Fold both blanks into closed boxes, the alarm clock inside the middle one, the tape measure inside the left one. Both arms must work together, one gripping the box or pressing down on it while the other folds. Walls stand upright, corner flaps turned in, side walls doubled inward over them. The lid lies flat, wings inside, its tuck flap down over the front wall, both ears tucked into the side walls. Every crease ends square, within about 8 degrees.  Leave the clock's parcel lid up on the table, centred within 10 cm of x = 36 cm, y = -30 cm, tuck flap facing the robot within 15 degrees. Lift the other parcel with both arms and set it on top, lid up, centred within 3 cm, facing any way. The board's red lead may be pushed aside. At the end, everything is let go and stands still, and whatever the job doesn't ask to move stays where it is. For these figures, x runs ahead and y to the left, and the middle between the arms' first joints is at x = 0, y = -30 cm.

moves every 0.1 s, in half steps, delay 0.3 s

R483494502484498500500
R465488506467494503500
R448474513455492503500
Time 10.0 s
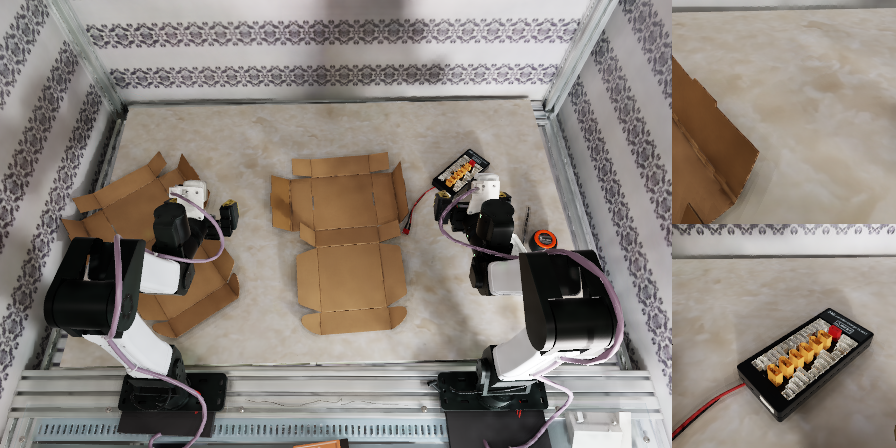C560 R565715395497534594600501503093 L426721394510538592600498490093

R446464516450494505500
R450490505439496504460
R455514492428498502460
R455528487427500502476
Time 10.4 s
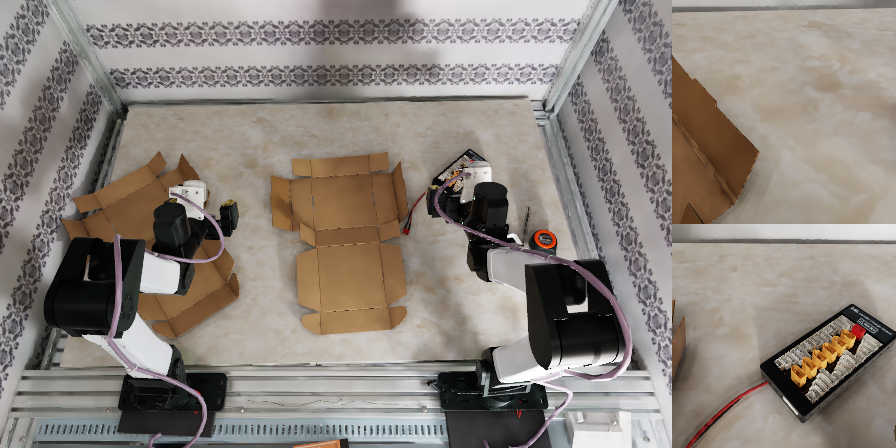C560 R559710398492545589600502508093 L426721394510538592600498490093

R451538485423498500500
R451540481423498500500
R451536481425498501500
R451532481428498502500
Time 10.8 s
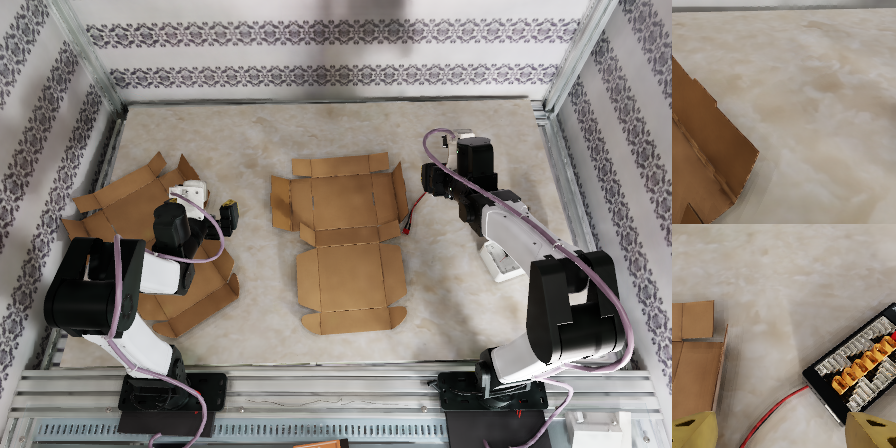C560 R550705403488565575599506511051 L426721394510538592600498490093

R449534477430496503500
R451536474435496504500
R456534472439496504500
R465528468448498504500
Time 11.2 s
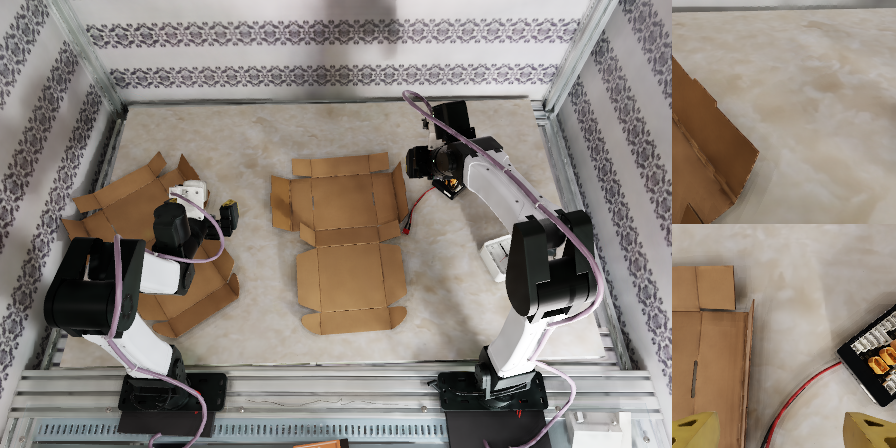C560 R542706408487586549599509511050 L426721394510538592600498490093

R472524467455498503500
R475520466461500502500
R474518472465498502500
R475518475467498503500
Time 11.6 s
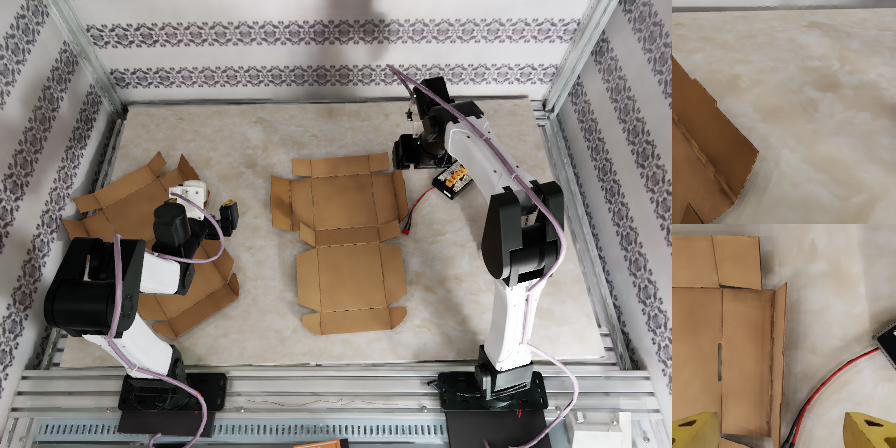C560 R536709409485594531599512511050 L426721394510538592600498490093

R477518474467500503500
R482516474471500503500
R489512474481502501500
R496510473487502502500
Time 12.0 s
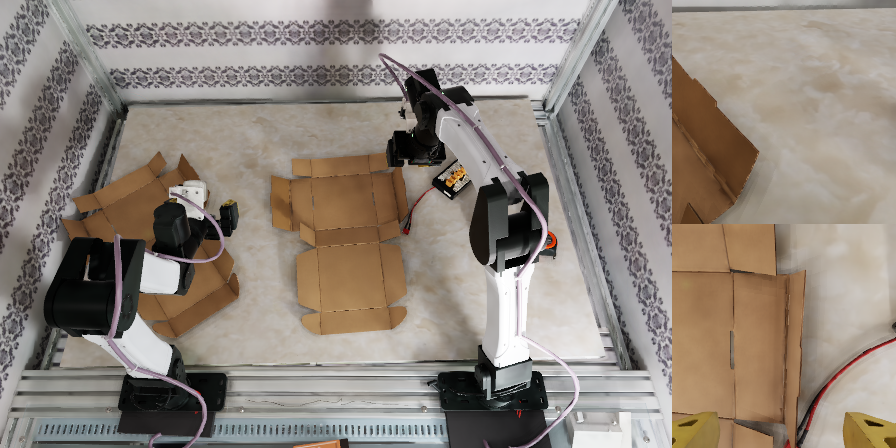C560 R533709410485596522598513512050 L426721394510538592600498490093

R496508478490502502500
R496508478490502502500
R497502480490502502500
R497502480490502502500
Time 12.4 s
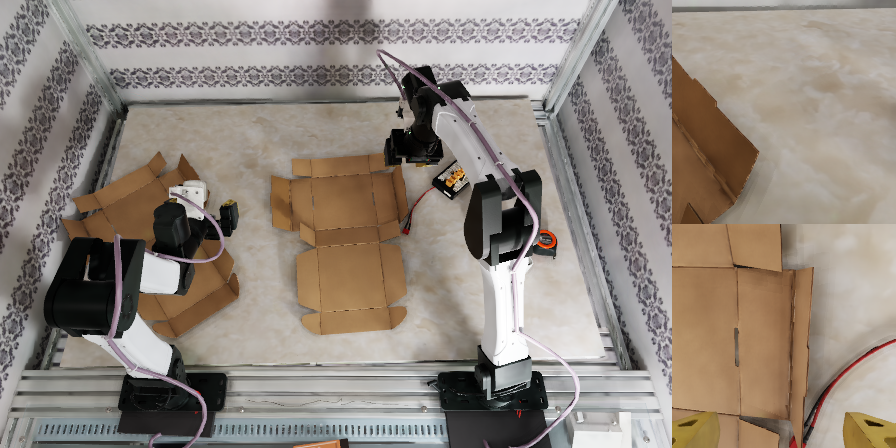C560 R533710410485597517598514511050 L426721394510538592600498490093

R497502480490502502500
R496502482492502502500
R495502484493502501500
R496502486495502502500
R497500489
R498500492
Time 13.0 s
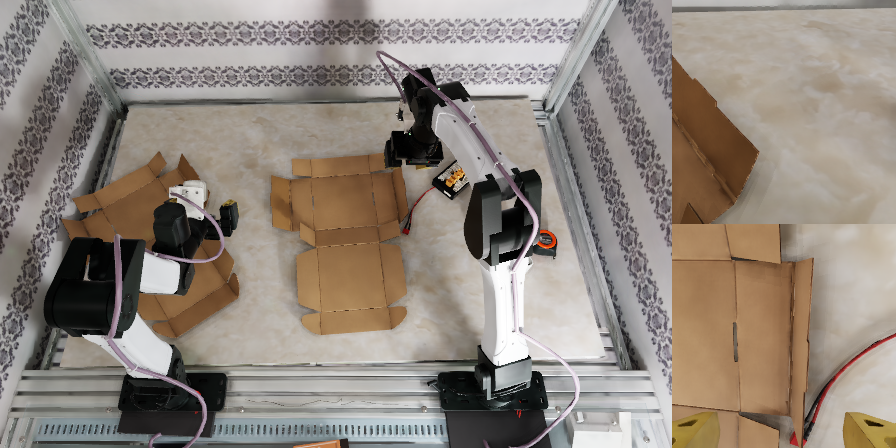C560 R533711409484597516598514510050 L426721394510538592600498490093

R500500496
hold
hold
hold
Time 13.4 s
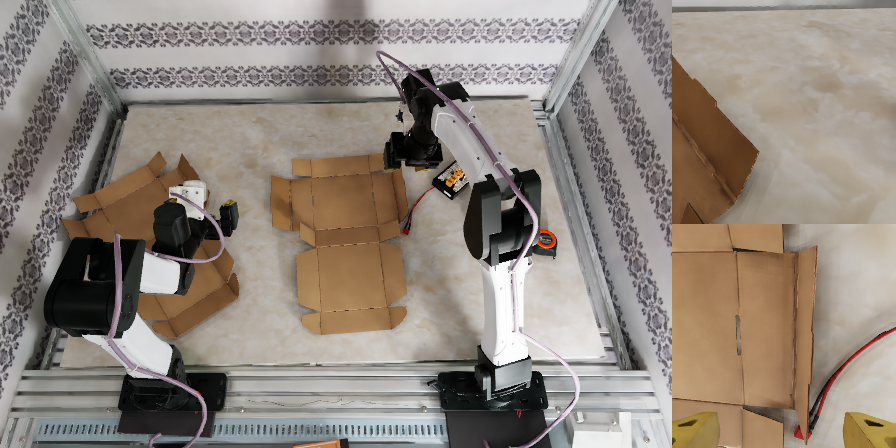C560 R532711408484598514598515509050 L426721394510538592600498490093

hold
R500496500
R499494502
R499494502
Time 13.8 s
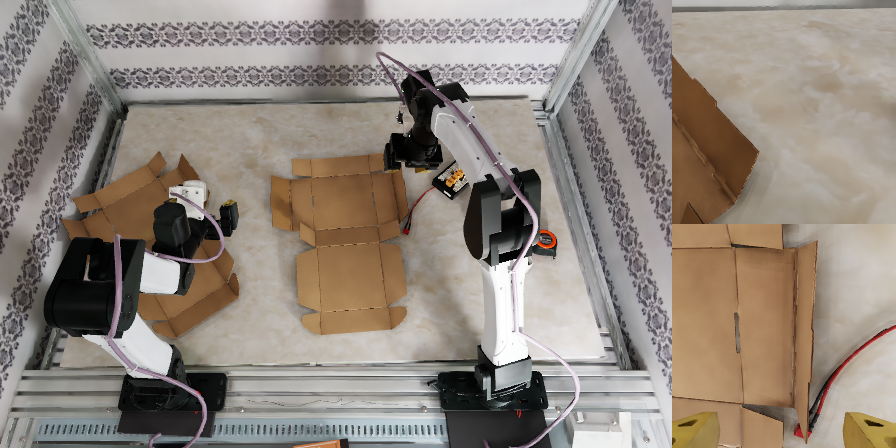C560 R532711407484598514598515509050 L426721394510538592600498490093

R498492504
R499494502
R502522501
R504554500500500500500
R504560505
R502566517
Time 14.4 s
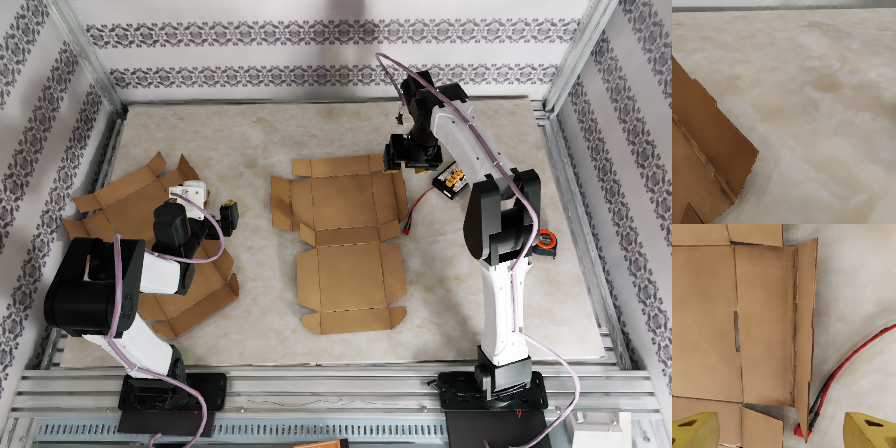C560 R532712407484598513598515509050 L426721394510538592600498490093

R502570526510502503500
R502584526508502502500
R504588527508502502500
R502558530510502503500
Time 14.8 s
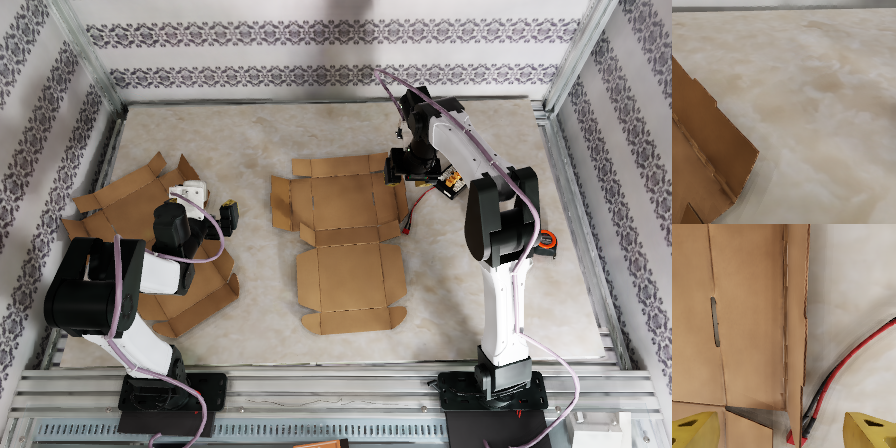C560 R533721404485598509599514508050 L426721394510538592600498490093

R502538526506502501500
R501526523 L515476490
R502526517 L529452479498500499500
R504526518 L543426471496502498500
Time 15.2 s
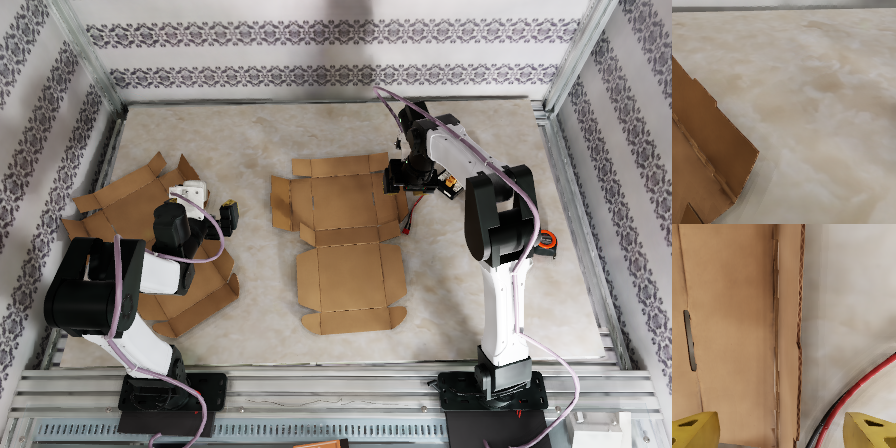C560 R533729404485598512599514509050 L426721394510538592600498490093

R505526516 L533430477
R496528516 L528460465478498495500
R487528516 L532484453458496493500
R490526515 L538490438447498490500
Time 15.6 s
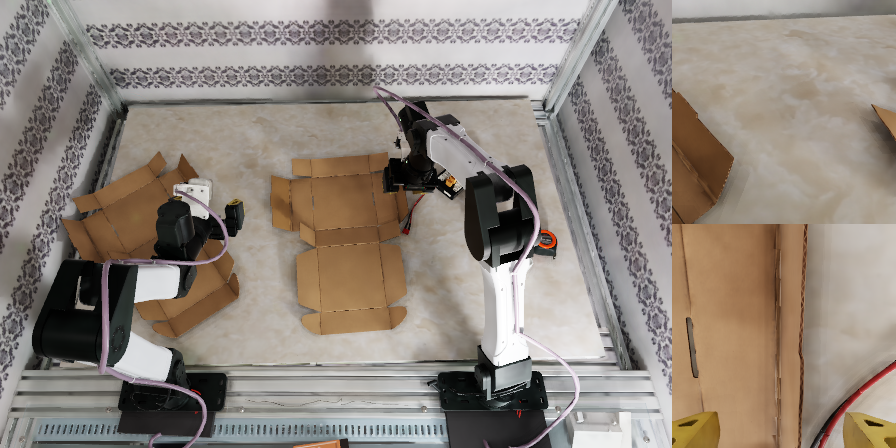C560 R533729405484598513599515509050 L432713391513537592599498487093

R492520514 L539492432442498489500
R494514515 L532508424435496490460
R496514516 L531518417430496490460
R496514516503500499460 L530514414432498491476
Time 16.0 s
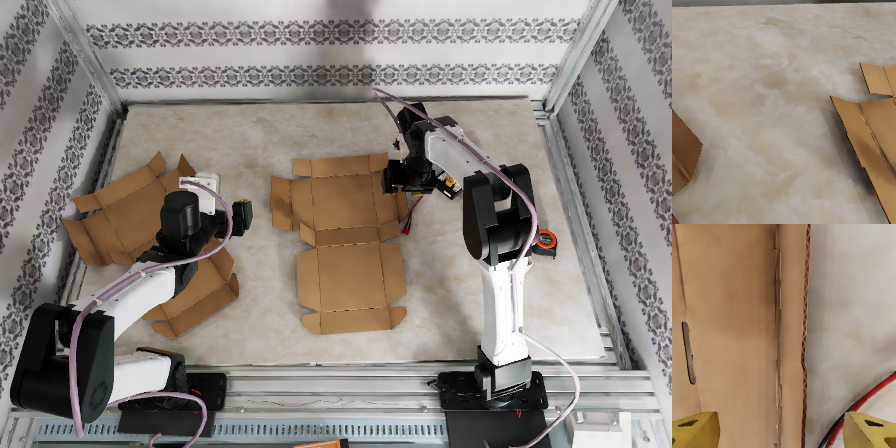C560 R532731405484598512599515508050 L438707386516549585599493485093

R497514514503500499460 L530508414435498490500
R499514511503500499470 L536502412436500488500
R499508506502500501489 L541504411434500487500
R498496487 L541506411432502486500
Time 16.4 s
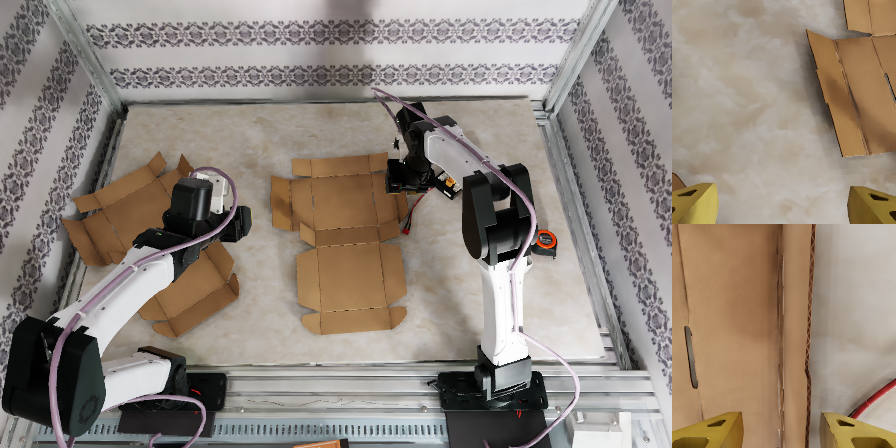C560 R532731406484598513599515508010 L444707376518574565598485489051

R495486470503504499500 L539506410434502487500
R491484441503506499500 L537500413438500489500
R486484411502508501499 L536496415442502489500
R486484411500506500499 L530496427451500490500
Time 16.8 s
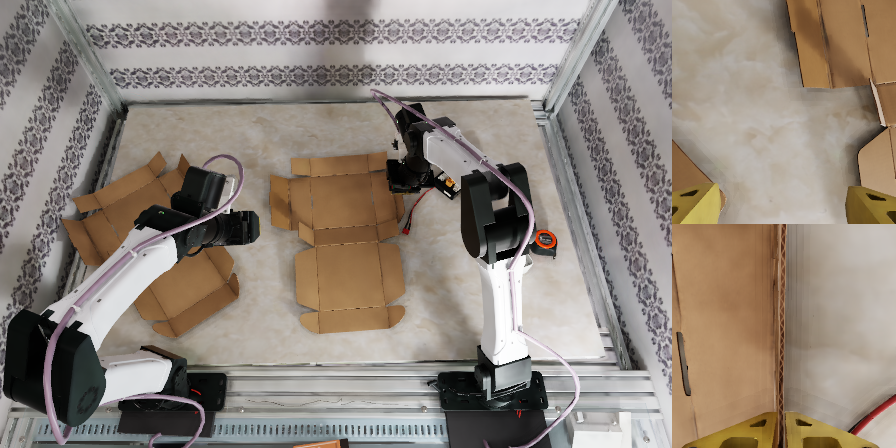C560 R532732407484598514599515508001 L450706368523586546597479492051

R492482414501508498499 L540500429451500490500
R494484418503510499499 L554502429451500490500
R499484429503508499499 L553500440459500492500
R501486439501508498499 L549506458472498494500
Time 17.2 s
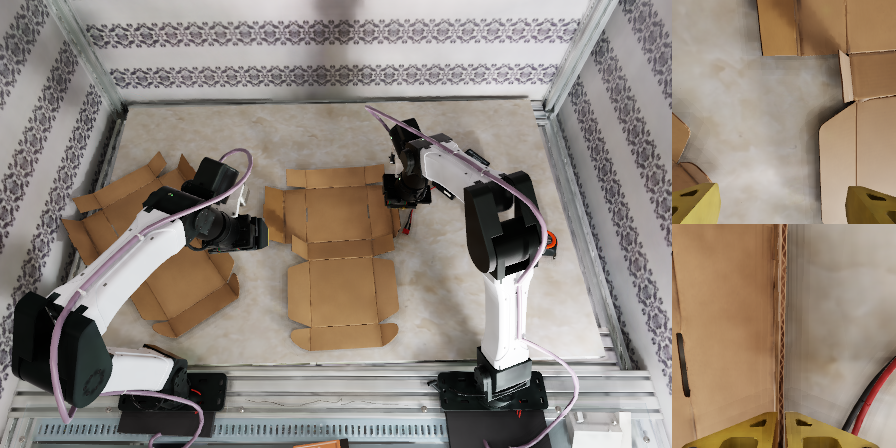C560 R528732395484598514599516506001 L455706359527594522596473498051

R504490454503506499499 L544510473484496496500
R507492458503506499499 L545512483490496497500
R507494456 L541512490495496497500
R507496461 L534510500
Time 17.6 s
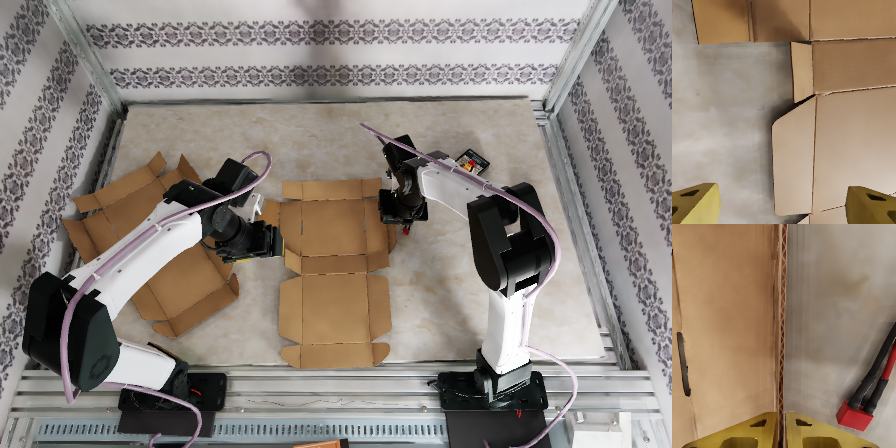C560 R526732387484598515599516504001 L463708354529595510596471499051

R508496464 L528510503
R509498466500502496499 L523510503
R512498465 L521510502500496500500
R511498467 L515508501
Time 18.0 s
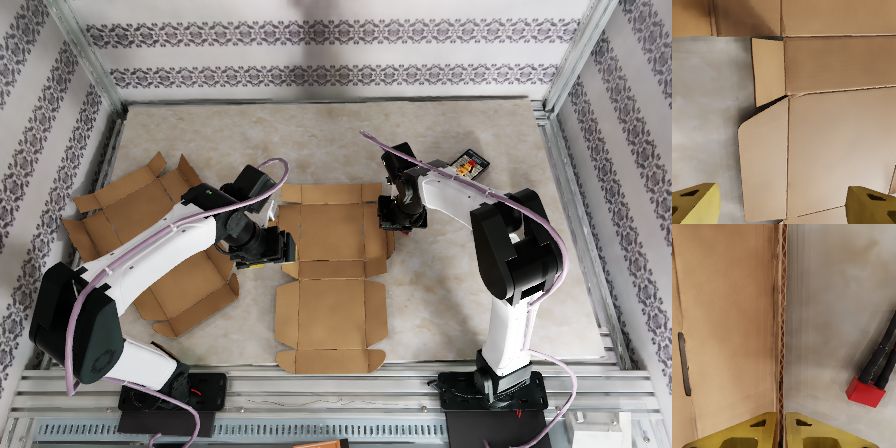C560 R526732383483597516599517502001 L468710353530595508595470500051

R512500473496502495499 L504502502
R514502478496500495499 L494498503501496503500
R514502478496500495499 L490498502
R514502478496500495499 L493498501
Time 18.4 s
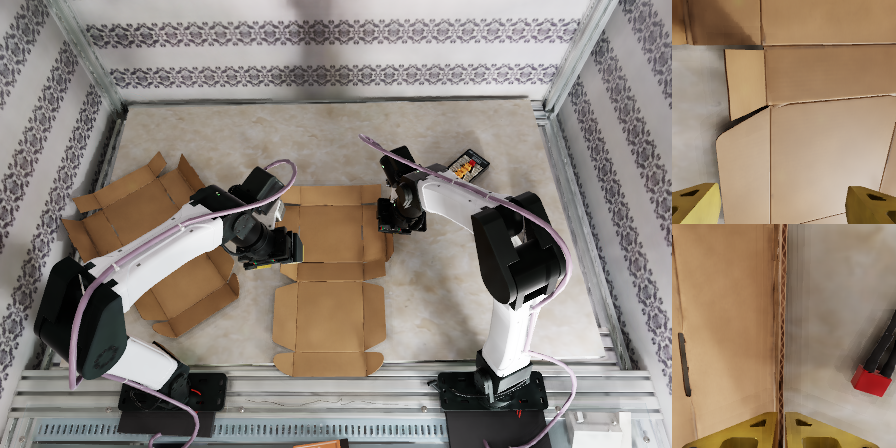C560 R525732382483597517599517501001 L472711353531595508595469500051

R514502478496500495499 L494498499
R514502478496500495499 L494498499
R514502478496500495499 L494498499
R513502480496500495499 L494498499
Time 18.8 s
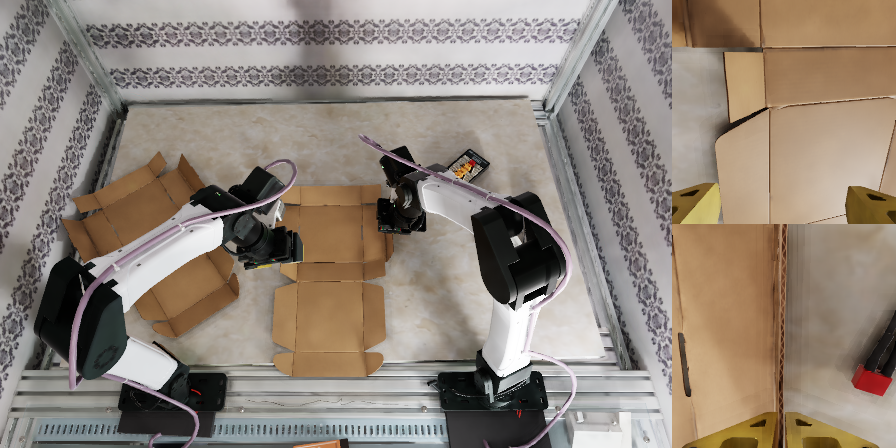C560 R525732382483597517599517501001 L471711353531595508595469500051

R512502482496500495499 L495498497
R510502485 L496498498
R508502489 L496498498
R508500489 L497496496
R508500489 L497496496
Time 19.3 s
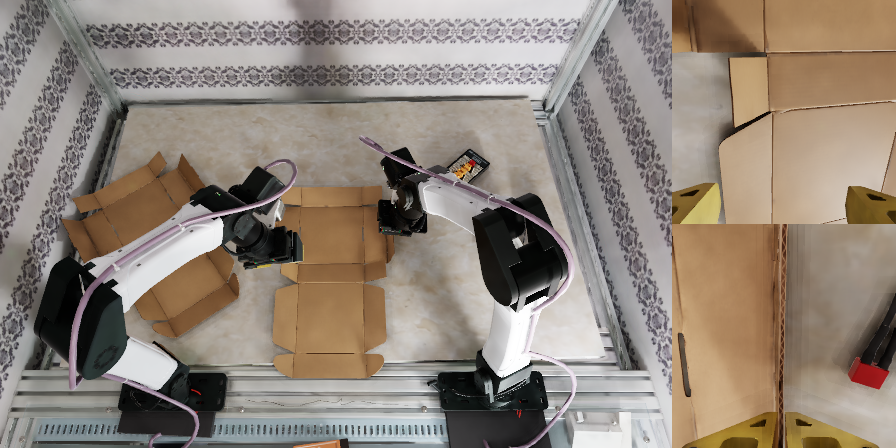C560 R526732381483597517599517501001 L471711353530595509595470501051

R507500490 L498496499
R506500494
R503500495
R503500495
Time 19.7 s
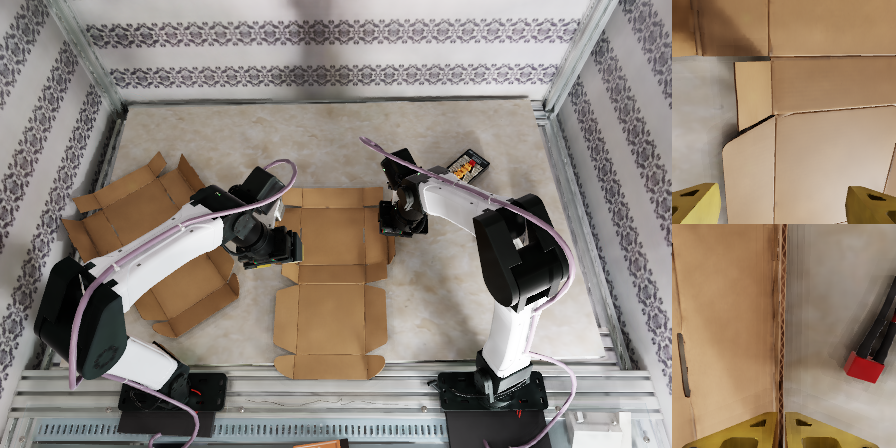C560 R526732380484597517599516501001 L471711353530595509595470501051

R502500496
L502496501
L501496503
L501496503
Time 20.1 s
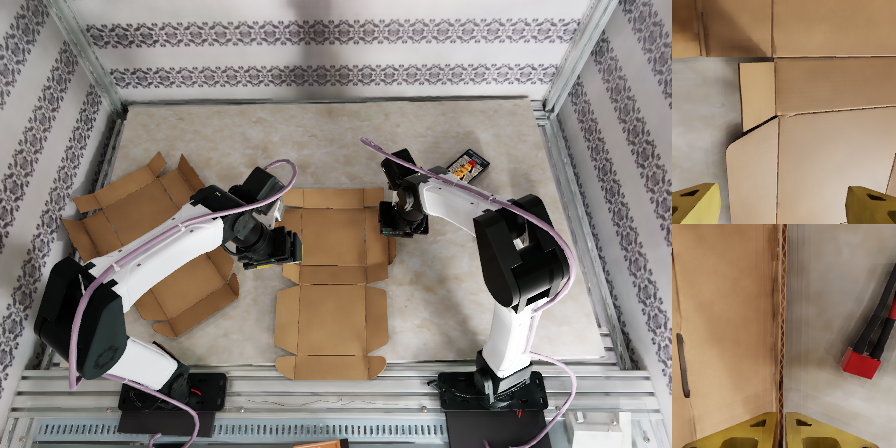C560 R527732380485597516599515501001 L471711353530595509595470501051

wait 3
L498528504501498494500
L496558507502496488500
L494566506499496488500
L503574506501498485500
L517570516507502479500
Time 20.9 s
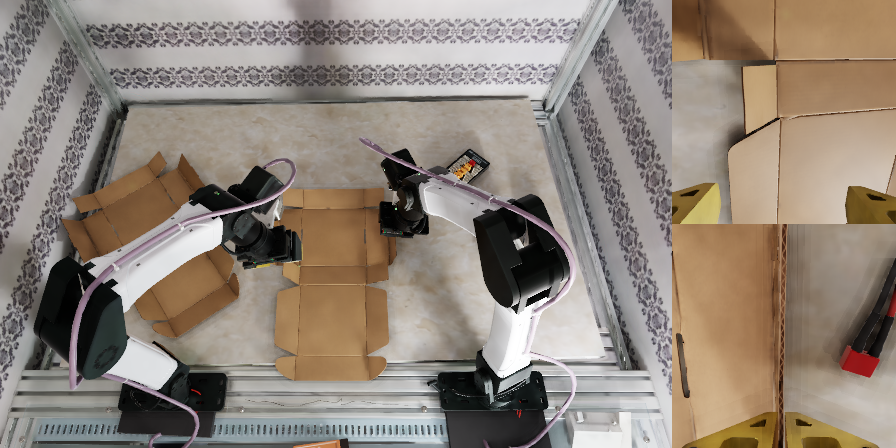C560 R527732380485598516599515501001 L469713354530595509595470503051

L517586516505502478500
L515594515503502477500
L518566514504504484500
L518534509504508488500
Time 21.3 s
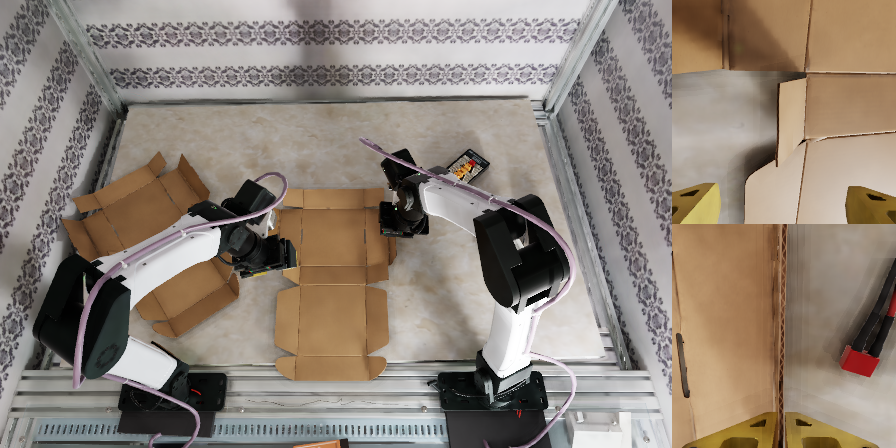C560 R527732379485598516599515501001 L467722354533594510594466506051

L519510508506508492500
L515510501504508493500
L543508500503510495500
L572506500503512495500
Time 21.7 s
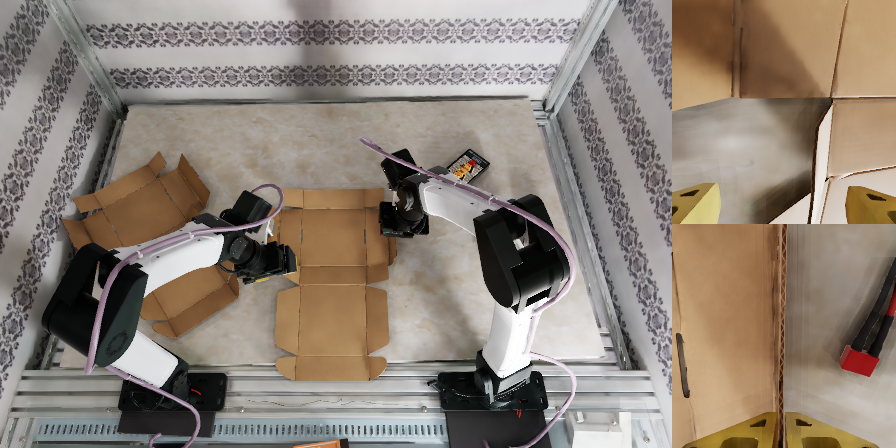C560 R527732379485598516599515501001 L467730356537592511592462508051

L570506501503510495500
L543508505503506511500
L508512506502502530500
L498516504500502538500
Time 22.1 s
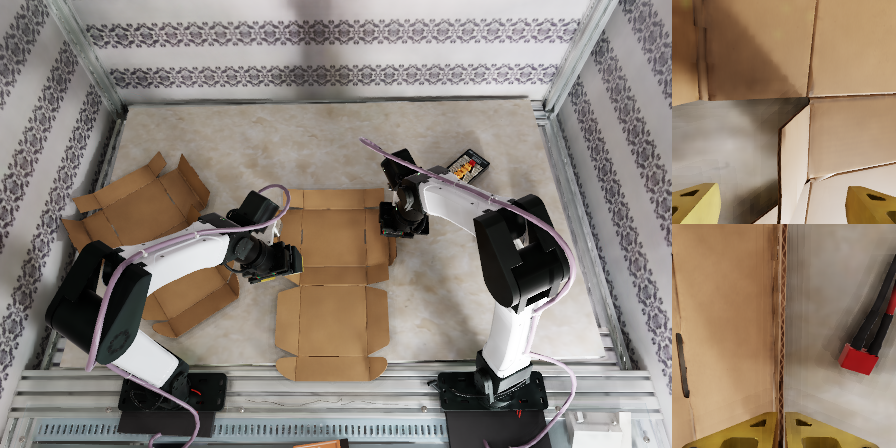C560 R527732379485598516599515501001 L472730355538592510592461504051

L493522492495502543500
L488526484493502544486
L484526483492502545486
L484526483492502545492
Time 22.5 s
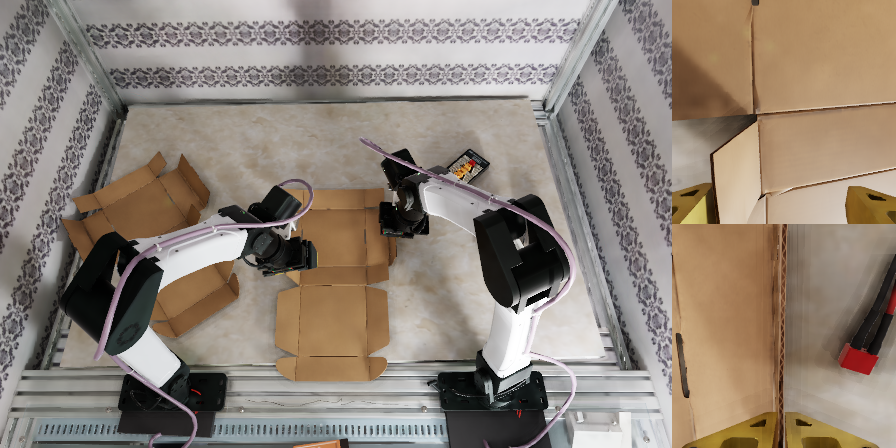C560 R527732379485598516599515501001 L478728358531594513595468500051

L482524483492500545500
L480524482491500547500
L480522482492500548500
L483524482494500533500
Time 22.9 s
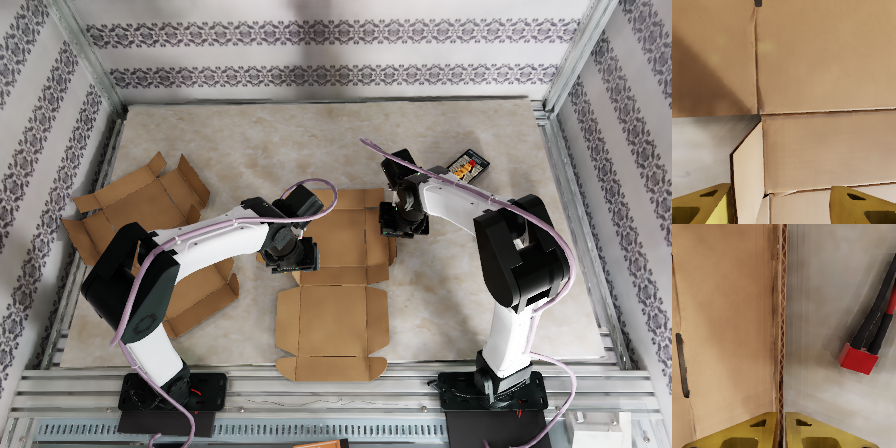C560 R527732379485598516599515501001 L479728358515598512599485499037

L485524481493500517500
L483524482493498510500
L484524483493500510500
L487524482493500510463
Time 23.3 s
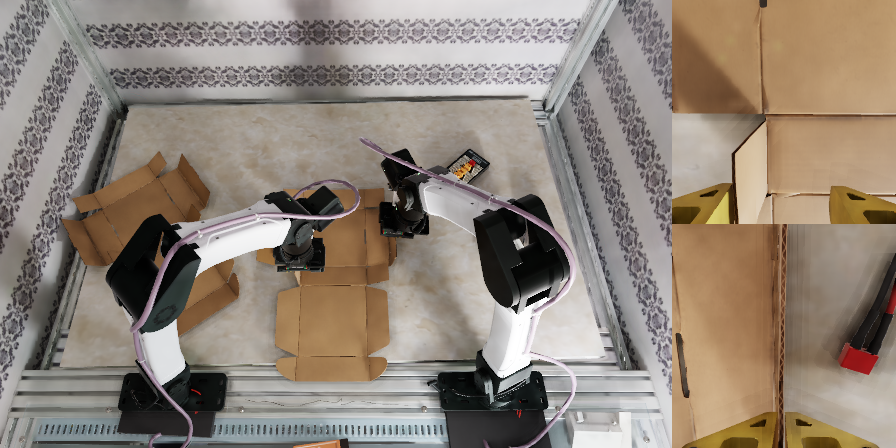C560 R527732379485598516599515501001 L480728358501599511600499499037

L487524482493500510463
L486524484493500510486
R496500503 L494524486494500503500
R496500503 L496524486494500503500
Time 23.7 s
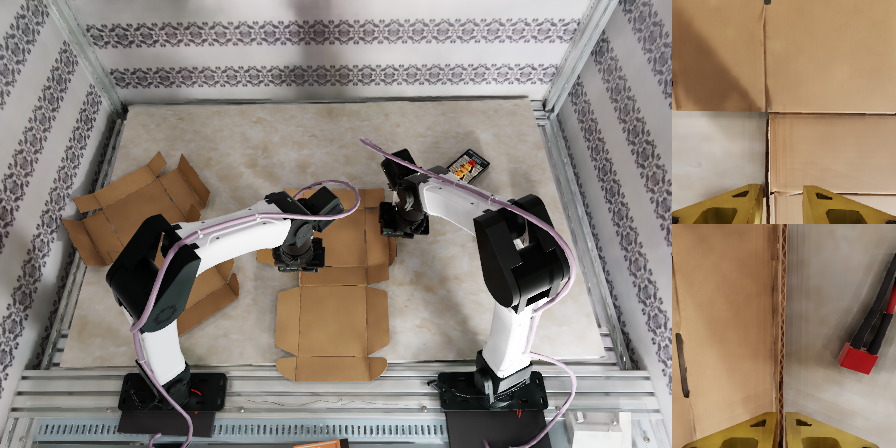C560 R527732379486598516599514501001 L479728357499599511600501500008

R496500503 L496524486494500503500
R495500502 L495522488495500504529
R495500502 L495522488495500504529
R495500502 L496516491496502503520
R496500503 L505494503
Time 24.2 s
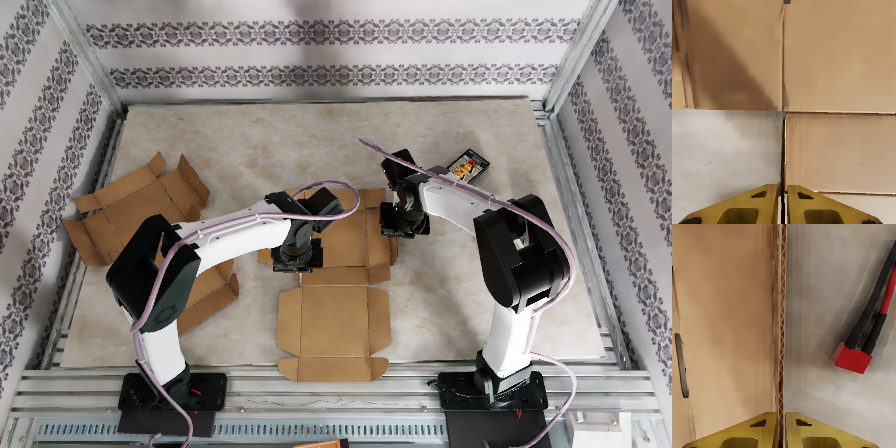C560 R527732379486598516599514501001 L478729357498599511600502500006

R496500503 L510484510506502494500
R496500503 L509484509505502496500
R496500503 L507448504505502496500
R496500503 L507410499505502496500
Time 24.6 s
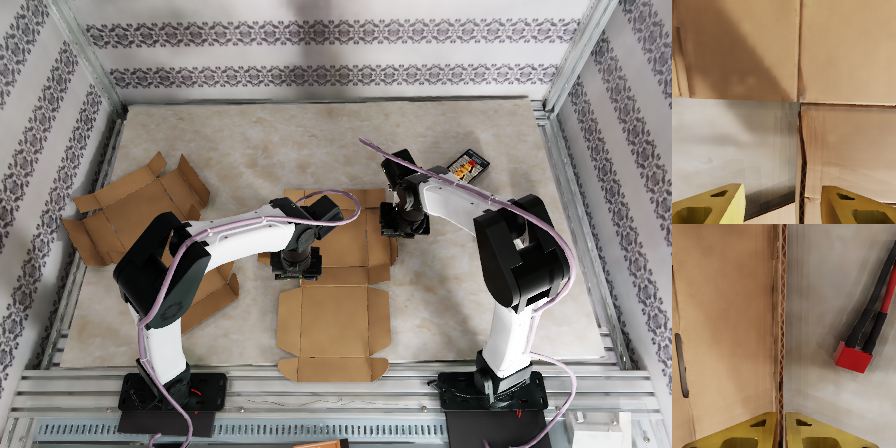C560 R527732379486598515599514501001 L477733355495600507600505500030

R496500503 L503390515506502489520
R496500503 L493384530506502485520
R498500504 L480420550503504481511
L469456567501506480500
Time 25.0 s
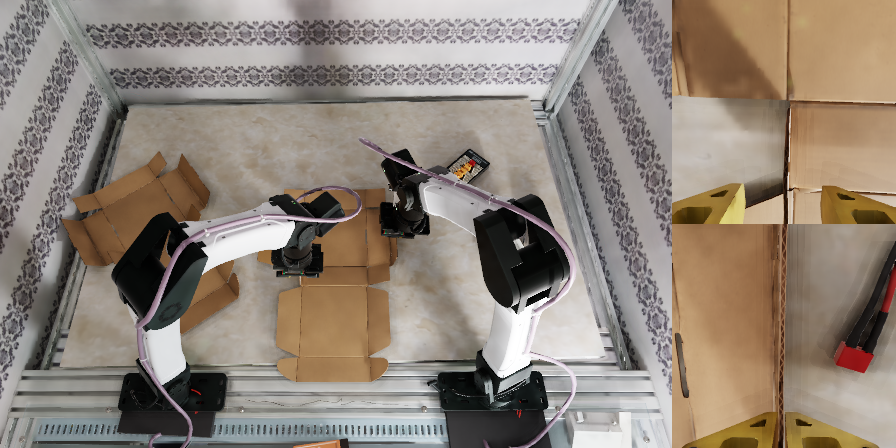C560 R527732379486598515599514501001 L478729356497600508600503500034

L470476577502510476500
L482476585506516472500
L493470594510518469500
L501472591512518470500
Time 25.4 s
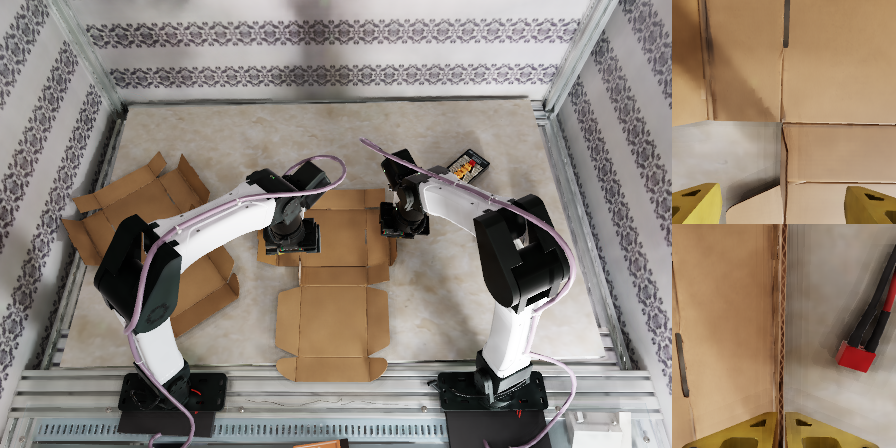C560 R527732379486598515599515501001 L474718365506599510600493502049

L503478592512518470500
L498484592509518471500
L498484588509518471500
L497480594512518470500
